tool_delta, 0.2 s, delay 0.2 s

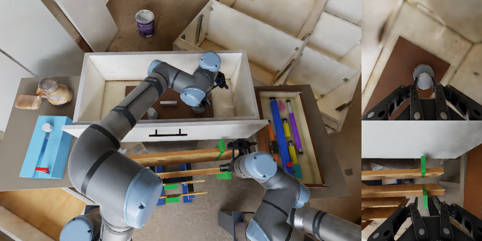R 242 836 108, -1 99 10, 100 0 9, 52. L 116 833 430, 0 100 0, 51 0 -86, 40. Camera 1476, 2 93 37, 100 -2 0

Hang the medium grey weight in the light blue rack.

R500500500500500500499 L491488489500500497460
